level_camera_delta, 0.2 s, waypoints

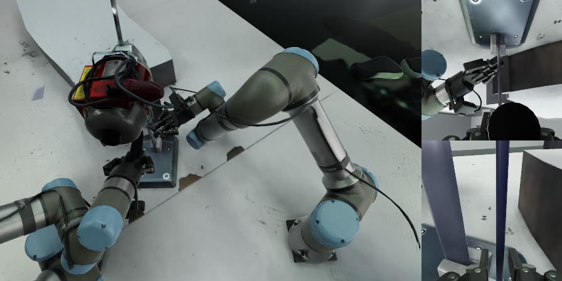R -234 853 603, -85 39 -36, -39 1 92, 24. L -231 667 383, -5 54 84, -100 0 -6, 38. Camera 925, -1 84 55, 100 1 0

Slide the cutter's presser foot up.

R496502499501500500499 L500499500500500500491
